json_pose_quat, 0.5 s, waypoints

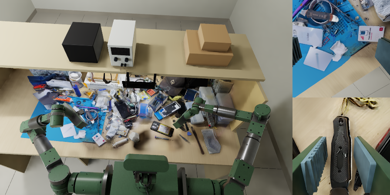R 476 -228 19, 18 20 -96, 74 -67 -1, 31. L 356 404 229, 27 -3 -96, -65 -75 -15, 86. Camera -108 11 1195, 56 0 -83, 4 -100 3
{"right": {"position": [0.476, -0.228, 0.019], "rotation": [0.059, -0.906, -0.401, -0.123], "gripper": 0.031}, "left": {"position": [0.356, 0.404, 0.229], "rotation": [0.032, -0.925, 0.355, -0.132], "gripper": 0.086}}

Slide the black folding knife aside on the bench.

{"right": {"position": [0.476, -0.228, 0.016], "rotation": [0.058, -0.906, -0.400, -0.123], "gripper": 0.012}, "left": {"position": [0.358, 0.402, 0.229]}}
